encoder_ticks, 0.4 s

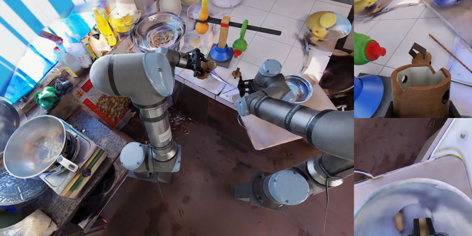R joints -58 -98 -130 -38 89 -69, 449 -190 54, 7 3 -100, 98 19 8, 11. L joints -80 -110 -123 -16 40 90, 584 67 141, 35 -72 -60, -92 -15 -36, 58. Camera -108 3 973, 38 19 -91, 21 -97 -11
1392,933,574,1615,3062,1263,11,1136,793,645,1865,2504,3076,58

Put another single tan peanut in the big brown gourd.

1399,992,663,1565,3130,1340,0,1136,793,645,1865,2504,3076,18
